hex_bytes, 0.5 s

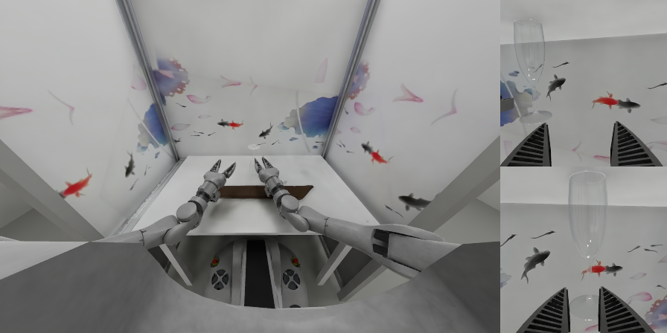R 51 418 694, -30 -11 95, -95 -1 -30, 38. L -128 406 645, 29 -9 95, -96 -1 29, 80. Base. Camera 577, 0 55 83, 100 1 0

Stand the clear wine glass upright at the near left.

7BB62D6567FC81C7EBAB586E5689A57FF80280055E800800800
